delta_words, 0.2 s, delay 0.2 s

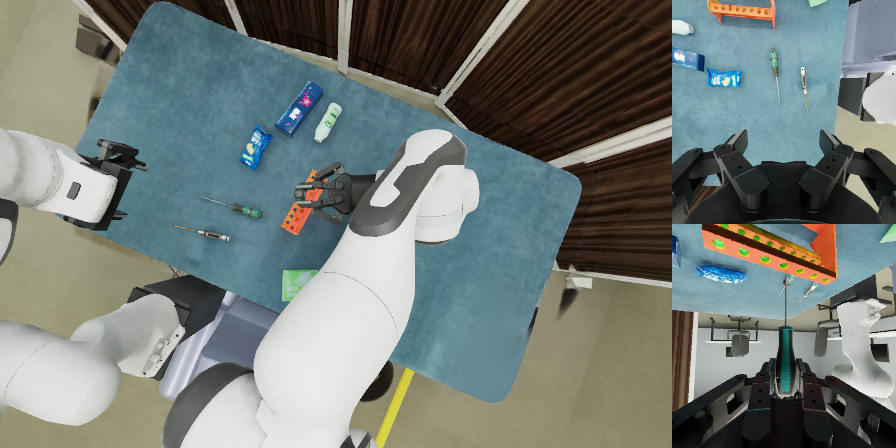R -59 654 92, -95 30 1, -2 -3 -100, 24. L -368 565 88, 1 100 3, -40 3 -92, 85. Camera 888, 1 100 5, 100 -1 0

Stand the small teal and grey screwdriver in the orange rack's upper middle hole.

R right 4 down 7 away 2 tipaway 0 close 24
